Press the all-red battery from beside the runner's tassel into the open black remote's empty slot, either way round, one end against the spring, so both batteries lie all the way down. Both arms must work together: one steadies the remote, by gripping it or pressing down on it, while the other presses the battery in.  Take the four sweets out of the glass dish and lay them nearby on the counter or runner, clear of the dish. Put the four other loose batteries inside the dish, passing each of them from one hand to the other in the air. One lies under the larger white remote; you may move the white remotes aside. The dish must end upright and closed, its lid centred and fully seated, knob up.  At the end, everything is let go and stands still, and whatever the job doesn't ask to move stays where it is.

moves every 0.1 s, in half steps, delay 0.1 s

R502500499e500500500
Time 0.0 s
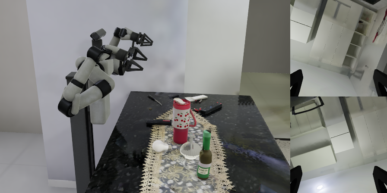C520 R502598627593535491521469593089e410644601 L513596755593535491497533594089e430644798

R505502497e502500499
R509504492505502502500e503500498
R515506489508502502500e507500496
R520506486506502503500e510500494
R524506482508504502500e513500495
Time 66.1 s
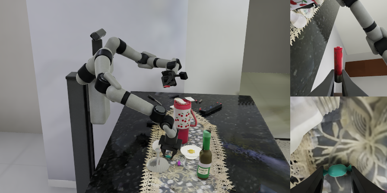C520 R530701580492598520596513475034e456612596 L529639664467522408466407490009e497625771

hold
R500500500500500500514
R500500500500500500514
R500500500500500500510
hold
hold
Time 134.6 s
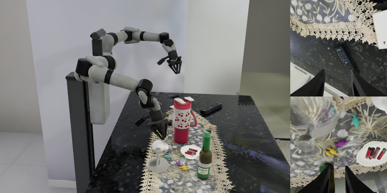C520 R520671568532594491541495591018e436592593 L553639728526593473474534590033e469588792

R446500469491498500500
R488506491
R500516500
R505510502
R501506502
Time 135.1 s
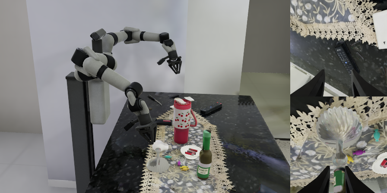C520 R511673563532594488540499592018e432583596 L553639728526593473474534590033e469588792

hold
R498500497
R499500494
R499500494
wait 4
R515510494500500500528
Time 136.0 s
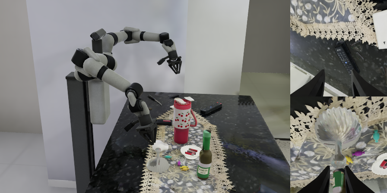C520 R512674563532594487540499592018e432585596 L553639728526593473474534590033e469588792

R531522489500500500528
R527536494503500501516
R510546501
R504542500
R508534498
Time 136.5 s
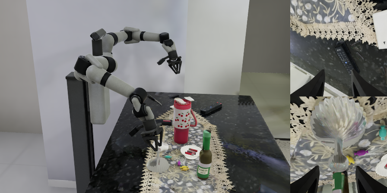C520 R517680560533594487540499592045e435592593 L553639728526593473474534590033e469588792

R505518502
R499510503
hold
hold
R498502501501500502467
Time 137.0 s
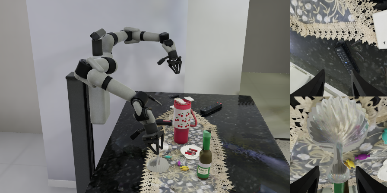C520 R518682560533594487540499592045e436595592 L553639728526593473474534590033e469588792

R498502501501500502467
R498500501500500500480
R498500501500500500488
R501498502500500500488
R500500500500500500488
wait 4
R500470500
R500442500
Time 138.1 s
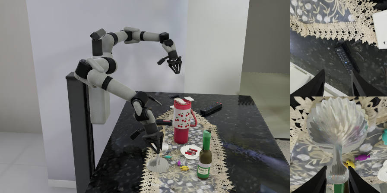C520 R518682560532594487540499592025e436595592 L553639728526593473474534590033e469588792

R529420511497500499490
R567412522
R608442545498500497490
R623482559
R634504578503498498490
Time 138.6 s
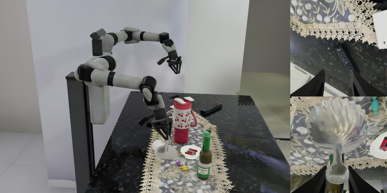C520 R531667563530594481541505591025e441600592 L553639728526593473474534590033e469588792

R639502587505494497490e629588542
R623486571503494494490e612544547
R599482557501498493490
R552500539
R524516530
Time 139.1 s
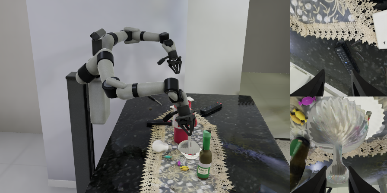C520 R556669578530594483541503591025e464619598 L553639728526593473474534590033e469588792

R508514514
R505504504
R505498502
R507490501
R507490501
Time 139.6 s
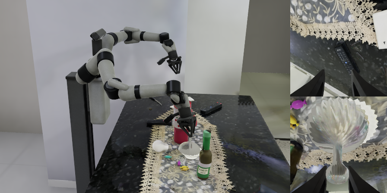C520 R557673581529594483540504592025e466620599 L553639728526593473474534590033e469588792

R507490501
R505492502
R503496501
hold
hold
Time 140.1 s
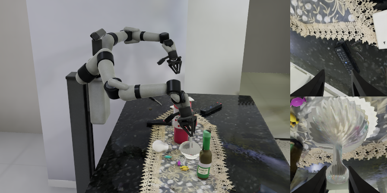C520 R558672581530594483540504592025e466620599 L553639728526593473474534590033e469588792

hold
R504502502
R506506506
R508508509
R508510509
R505512509
R502514508e501490502
R499514507e500486500
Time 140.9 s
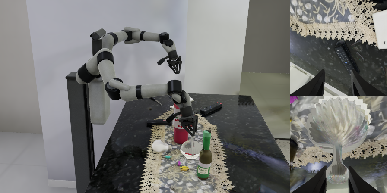C520 R560673583530594482540504592025e467621600 L553639728526593473474534590033e469588792

R502508508
R501502502
R502504508
R501506511
R502506512
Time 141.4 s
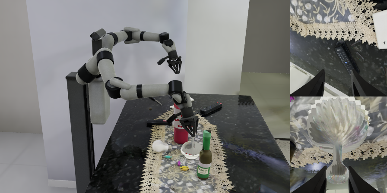C520 R561674584531594482540504591025e467619600 L553639728526593473474534590033e469588792

R500506509
R499506507
R499506507
R499506507
R499506507
R498506505
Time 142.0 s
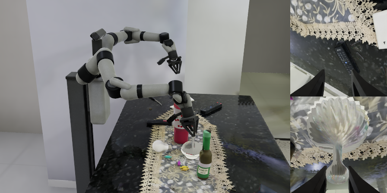C520 R561674585530594482540504591025e468619600 L553639728526593473474534590033e469588792

R499502503
hold
hold
R497502499503500501526
R497500495503500501526
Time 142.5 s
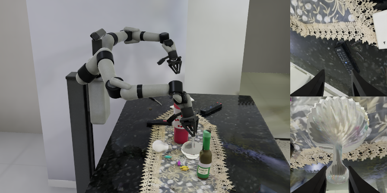C520 R561674585530594483540504591031e467619600 L553639728526593473474534590033e469588792

R487482501500498500520
R481462506
R472454500
R470456492
R482474492
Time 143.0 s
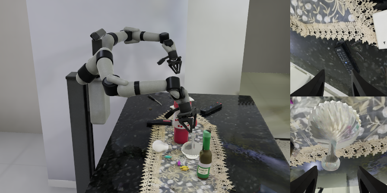C520 R558668588531594485539502592049e464615598 L553639728526593473474534590033e469588792

R491490489
R497500490
R497502490
R495504491
R495504491
R496502493
R497502495
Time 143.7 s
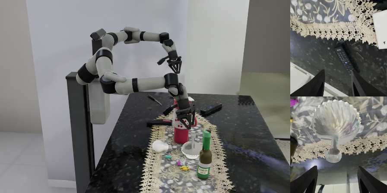C520 R557665588532594484539503592049e461612597 L553639728526593473474534590033e469588792

R498502497
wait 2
R481484490
R461468480
R439440465
R427426461
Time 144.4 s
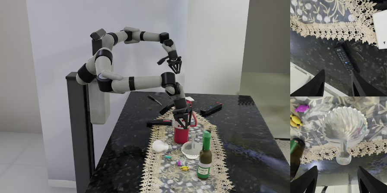C520 R549661584530594483539505592049e455607595 L553639728526593473474534590033e469588792

R424422458
R425424460
R442442475
R460458486
R482480501
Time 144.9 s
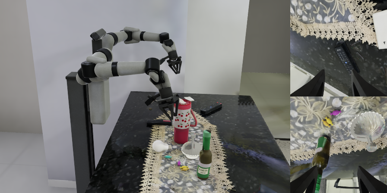C520 R533645574531593481541505591049e441594593 L553639728526593473474534590033e469588792

R495492507
R501496511
R502496512
R501498511
R501498511
R502498508
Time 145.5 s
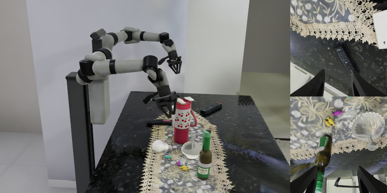C520 R532644574531593482541504591049e440592593 L553639728526593473474534590033e469588792

R500498504
hold
hold
hold
hold
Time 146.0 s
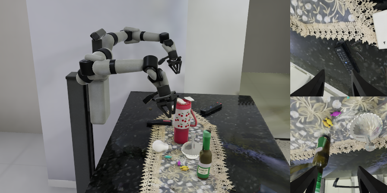C520 R532644575531594482540504592049e440592593 L553639728526593473474534590033e469588792

hold
hold
hold
hold
hold
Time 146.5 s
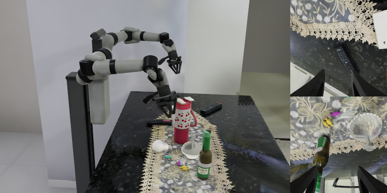C520 R532644575531594483540504592049e440592593 L553639728526593473474534590033e469588792

hold
hold
hold
hold
hold
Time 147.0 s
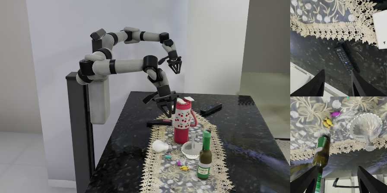C520 R532644575531594483540504592050e440592593 L553639728526593473474534590033e469588792

done
